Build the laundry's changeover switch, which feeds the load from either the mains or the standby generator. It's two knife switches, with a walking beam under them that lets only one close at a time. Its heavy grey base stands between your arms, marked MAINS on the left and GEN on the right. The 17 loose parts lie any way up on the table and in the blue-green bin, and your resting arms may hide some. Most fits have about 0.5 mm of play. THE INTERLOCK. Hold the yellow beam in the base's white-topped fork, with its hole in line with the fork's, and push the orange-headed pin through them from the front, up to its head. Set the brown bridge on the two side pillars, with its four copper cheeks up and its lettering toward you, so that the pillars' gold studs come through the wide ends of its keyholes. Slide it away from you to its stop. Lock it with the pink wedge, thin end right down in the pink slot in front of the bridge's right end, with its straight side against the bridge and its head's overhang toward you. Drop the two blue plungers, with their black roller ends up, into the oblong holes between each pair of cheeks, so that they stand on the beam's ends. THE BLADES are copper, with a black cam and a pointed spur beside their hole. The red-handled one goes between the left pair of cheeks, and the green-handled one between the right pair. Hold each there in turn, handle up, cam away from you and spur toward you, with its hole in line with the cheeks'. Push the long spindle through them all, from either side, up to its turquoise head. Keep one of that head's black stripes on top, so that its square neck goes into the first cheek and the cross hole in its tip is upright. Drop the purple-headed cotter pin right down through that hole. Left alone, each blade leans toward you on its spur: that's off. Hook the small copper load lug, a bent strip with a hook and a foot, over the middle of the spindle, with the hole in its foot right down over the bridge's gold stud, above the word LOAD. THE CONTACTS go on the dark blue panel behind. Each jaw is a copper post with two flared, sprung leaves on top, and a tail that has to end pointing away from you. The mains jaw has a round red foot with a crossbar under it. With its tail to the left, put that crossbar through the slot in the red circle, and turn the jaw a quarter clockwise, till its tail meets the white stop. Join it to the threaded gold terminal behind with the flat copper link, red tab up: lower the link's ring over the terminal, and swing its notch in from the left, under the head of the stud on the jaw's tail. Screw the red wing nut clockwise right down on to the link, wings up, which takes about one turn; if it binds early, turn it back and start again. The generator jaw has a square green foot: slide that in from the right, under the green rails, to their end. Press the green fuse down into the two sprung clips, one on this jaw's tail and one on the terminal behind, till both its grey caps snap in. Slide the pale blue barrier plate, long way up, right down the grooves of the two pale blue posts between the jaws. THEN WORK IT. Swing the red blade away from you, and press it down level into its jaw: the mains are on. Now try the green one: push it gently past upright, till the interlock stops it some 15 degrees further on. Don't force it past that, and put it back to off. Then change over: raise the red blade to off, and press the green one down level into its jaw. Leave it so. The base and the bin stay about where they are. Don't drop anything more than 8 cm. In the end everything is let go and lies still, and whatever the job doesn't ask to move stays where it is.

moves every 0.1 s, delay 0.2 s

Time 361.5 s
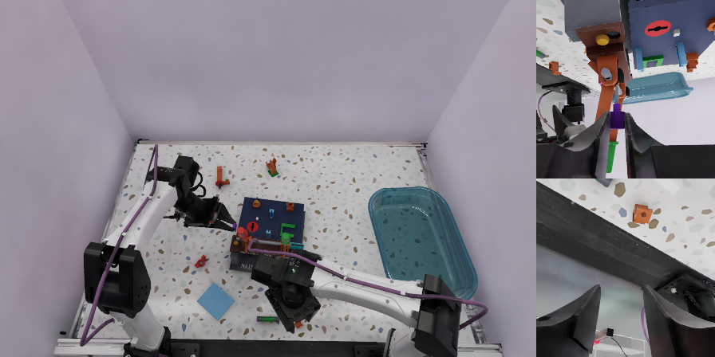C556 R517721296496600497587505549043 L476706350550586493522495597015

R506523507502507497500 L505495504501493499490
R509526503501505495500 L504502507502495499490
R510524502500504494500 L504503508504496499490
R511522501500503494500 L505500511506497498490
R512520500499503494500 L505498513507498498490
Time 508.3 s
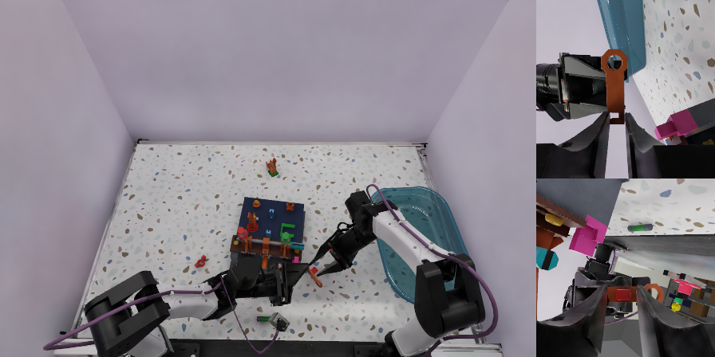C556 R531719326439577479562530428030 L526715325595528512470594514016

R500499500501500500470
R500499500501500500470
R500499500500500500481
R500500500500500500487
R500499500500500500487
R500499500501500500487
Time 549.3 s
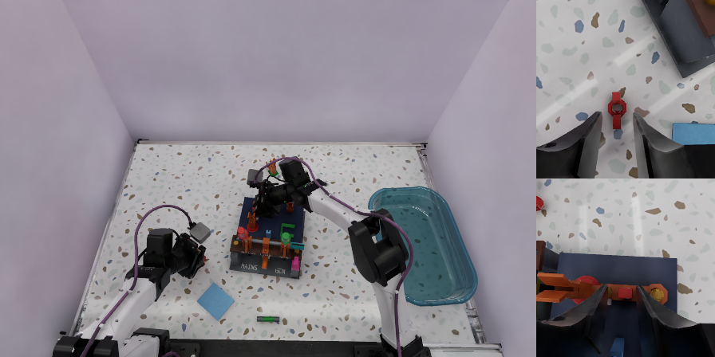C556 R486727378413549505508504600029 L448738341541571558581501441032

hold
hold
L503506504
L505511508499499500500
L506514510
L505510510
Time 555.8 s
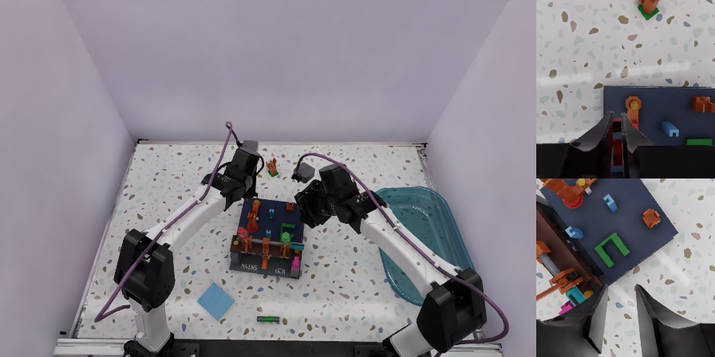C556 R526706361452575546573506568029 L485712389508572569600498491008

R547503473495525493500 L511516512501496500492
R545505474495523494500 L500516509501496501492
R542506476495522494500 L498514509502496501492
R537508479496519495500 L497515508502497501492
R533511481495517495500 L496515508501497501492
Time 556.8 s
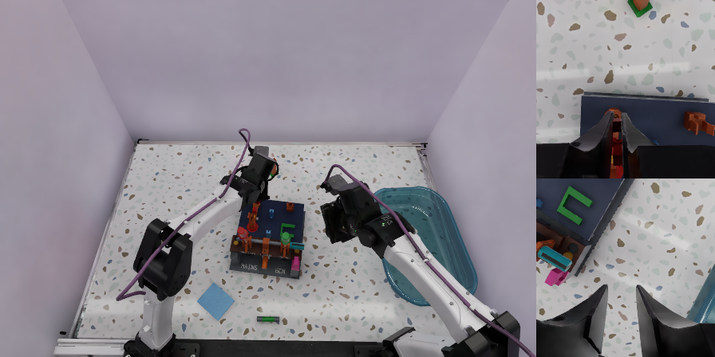C556 R543704349475579555591501540029 L492722391506574567600498493008

R521509487497510497500 L497503507502498501492
R522509486497510497500 L496503507502498501492
R519508487497509498500 L496503507502498501492
R517509489497508498500 L497503506
R515509491497507498500 L497502505
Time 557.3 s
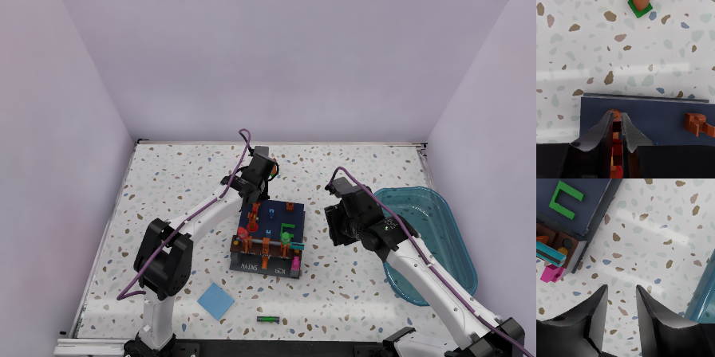C556 R546704347478580556593500536029 L492722391505574567600498494008

R515509492497506497500 L497501503
R514509492497506497500 L498499502
R514509492497506497500 L498499502
R512507493497505498500 L498499501
R508504496498503499500
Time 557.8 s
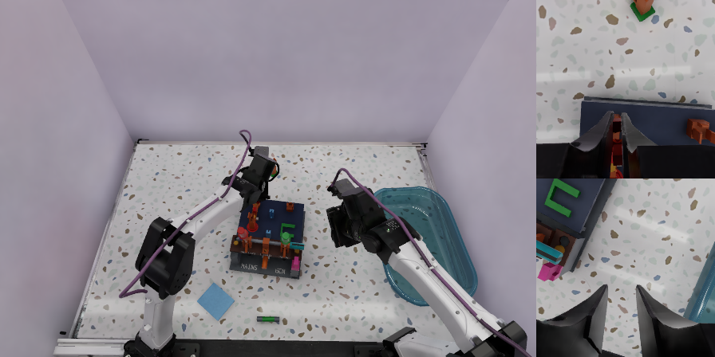C556 R548705346480581556594500533029 L492723392504573568600499495008

R504502499
hold
hold
hold
hold
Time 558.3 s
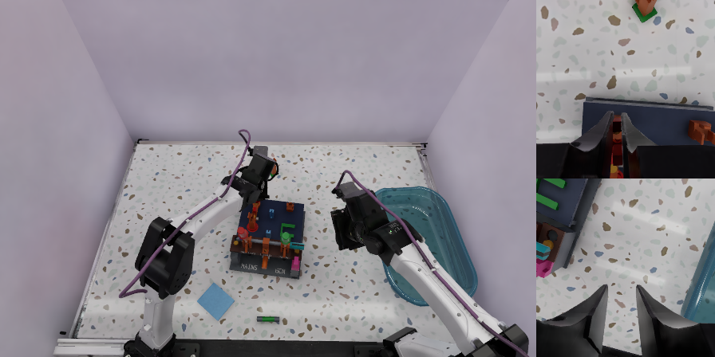C556 R550706345483582555595499530029 L491723392504573568600499495008

L499501499501500500492
L498504499
L498505499
L499502500
L500498502
L500499502
L499501501
L499502500
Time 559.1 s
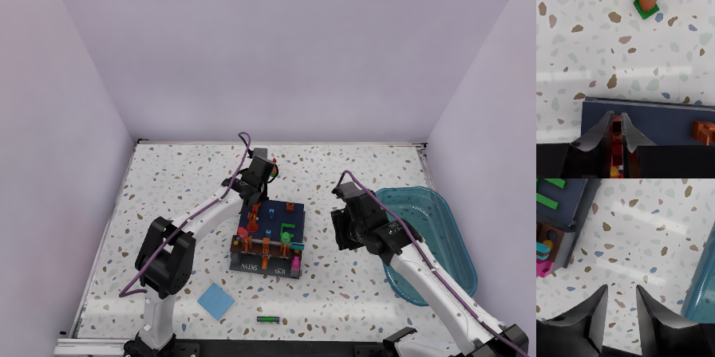C556 R550706345483582555595499530029 L491725392504573568600499495008

L499502500
L499502500
L499502500
L498502500
L498503499
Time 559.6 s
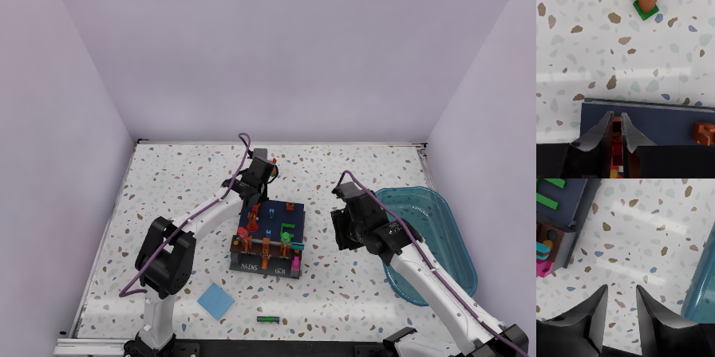C556 R550706345483582555595499530029 L491726392504572569600499495008

L498503498
L498503498
L499504497
L499505498
L499505498
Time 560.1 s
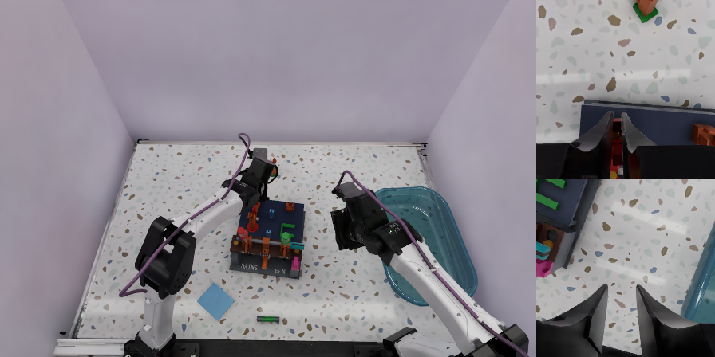C556 R550706345483582555595499530029 L491725393504572570600498496008

L499505499
L499506499
L498506499
L498507499
L498507499
L498507498
L498507498
L499507499
L499507499
L499507499
L499507499
L499507499
L499507499
L499507499
L499507499
L499507499
L497502498500500501492
L496497497
L496498497
L496500497
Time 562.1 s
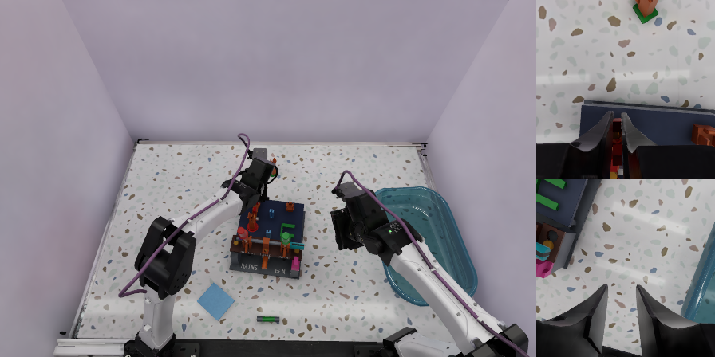C556 R550706345483582555595499530029 L491725393504571570600498496008

L496501497
L496502497
L496502498
L496503498
L496503497
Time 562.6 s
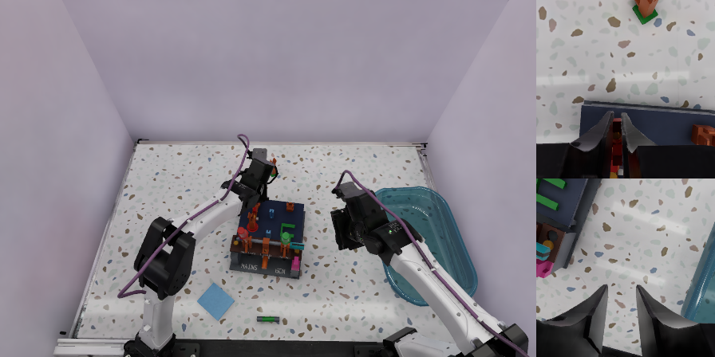C556 R550706345483582555595499530029 L491725393505571571600498496008

L496504497
L497504497
L497505497
L497505497
L498506498
L498506498
L498506499
L497507499
L496507499
L497508498
L497508498
L497508498
L498508498
L498508498
L498508498
L498508498
L498508498
L498508498
L498508498
L498508498
L498508498
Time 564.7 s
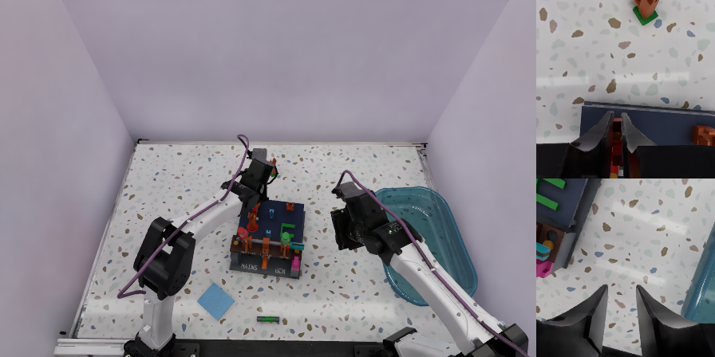C556 R550706345483582555595499530029 L491725393504570571600498496008

L498502498
L499497499
L500491499499500501492
L500486500
L500486500
L501486501
L502487502
L502488502
L502489501
L502490499
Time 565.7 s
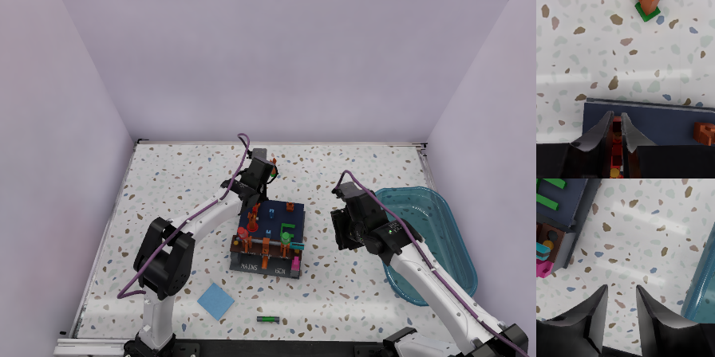C556 R550706345483582555595499530029 L490725392503572569600499496008

L502492497
L501493494
L501493494
L501493495
L501491495
L501491495
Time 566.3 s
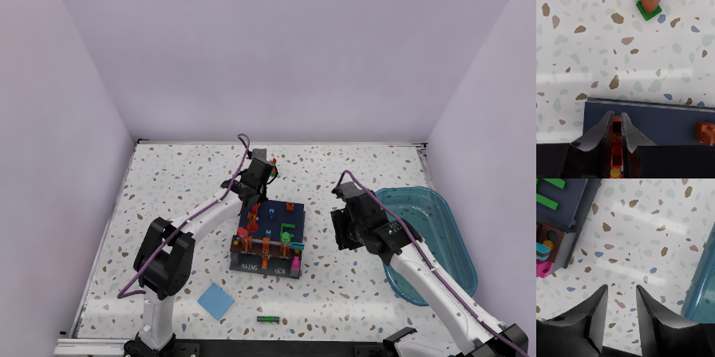C556 R550706345483582555595499530029 L490725392503572570600499496008

L501491495
L501491495
L500491496
L500492496
L501493498
L502495499
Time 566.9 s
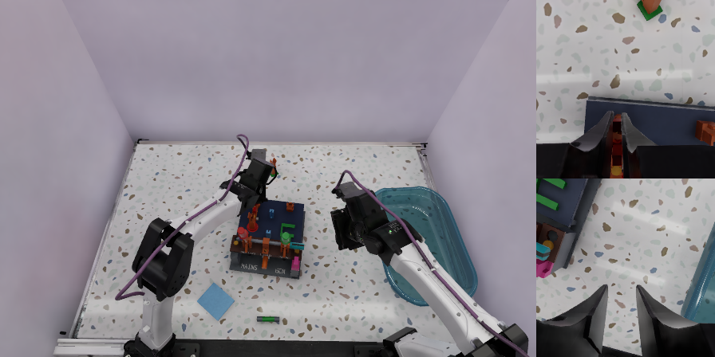C556 R550706345483582555595499530029 L489724391503571570600500496008

L502498499
hold
hold
hold
hold
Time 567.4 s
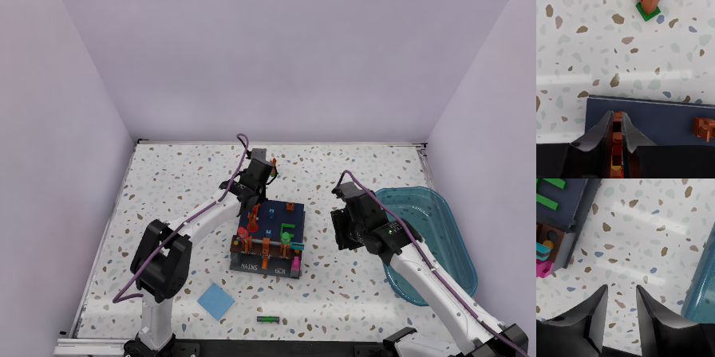C556 R550706345483582555595499530029 L490723391503571570600499496008

L502500500
L503499500501499499492
L503499500
L503499501
L501499501
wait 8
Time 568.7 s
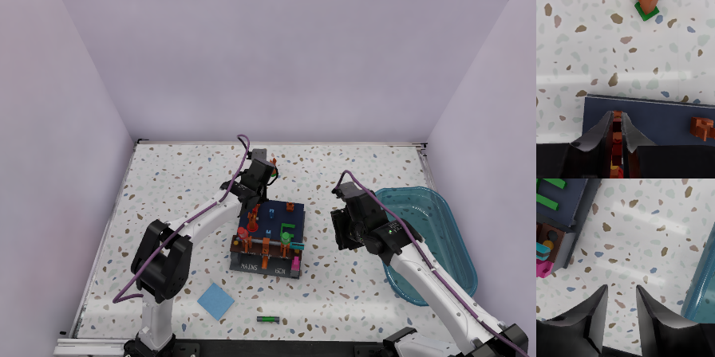C556 R550706345483582555595499530029 L490723391503571571600499497008

L501499502
L501499502
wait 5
L500501500
L500502500
L500503500
L500505500
L500506500
L499507499
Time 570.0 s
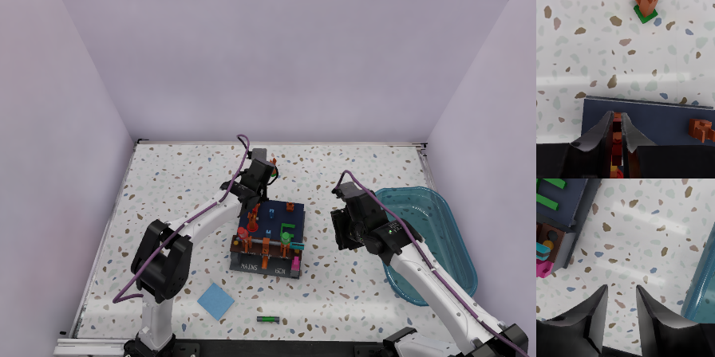C556 R550706345483582555595499530029 L491723391504570571600498497008

L499508499
L499509498
L499509499
L499508499
L499508499
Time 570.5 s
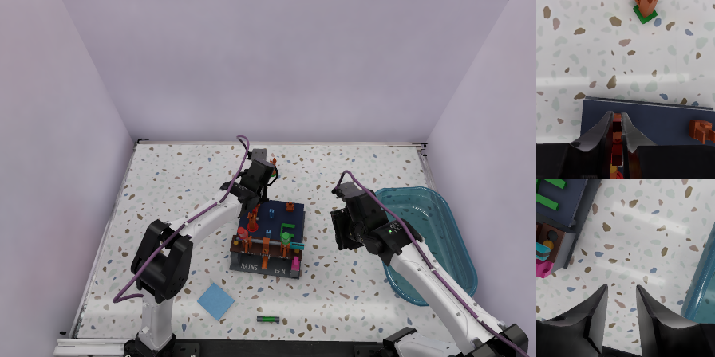C556 R550706345483582555595499530029 L491724391504570572600498497009

L498508499
L499508498
L499508498
L500508499
L500508500
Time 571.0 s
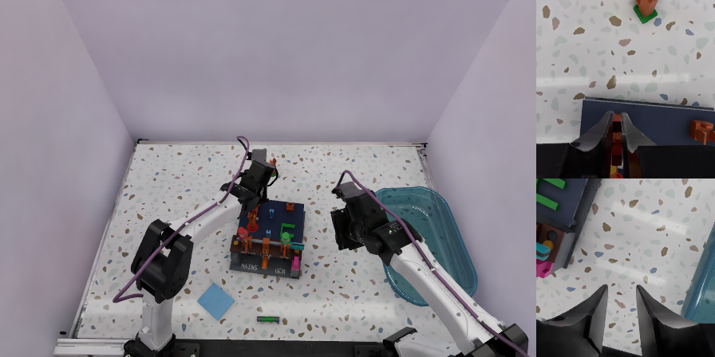C556 R550706345483582555595499530029 L491724391504570572600498497009

L500507501
L500508501
L499508501
L498509501
L499509500
L499510499
L500510499497500502492
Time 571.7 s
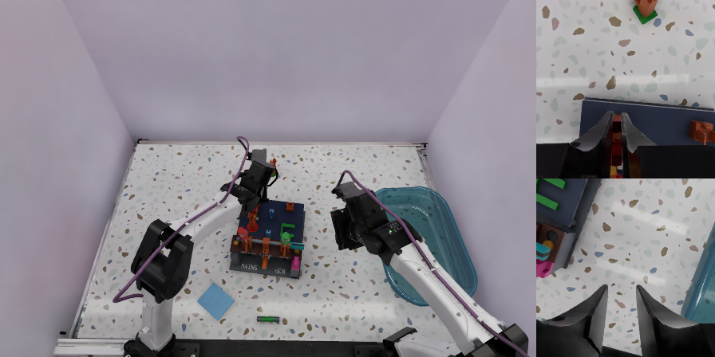C556 R550706345483582555595499530029 L491724391504569572600497497009

L499510499497500502492
L499510499497500502492
L499510500497500502492
L499510499
L499509499
L500507499
L500506499
L500506499
